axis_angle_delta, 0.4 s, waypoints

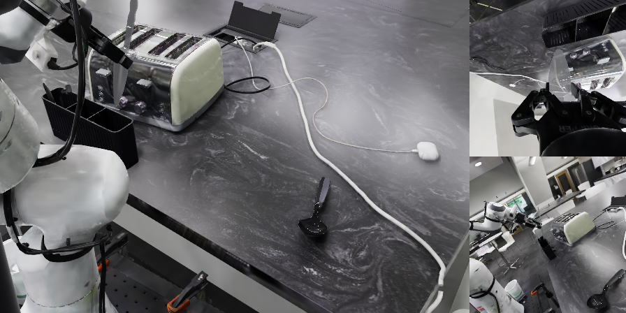R 400 215 249, 60 -22 -76, 35 94 0, 57. Camera -310 -517 738, 67 43 -60, 53 -85 0

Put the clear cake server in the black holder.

position: -1.2 0.5 -0.4; rotation: -0.28 -0.89 0.37 3.8; gripper: 1.7
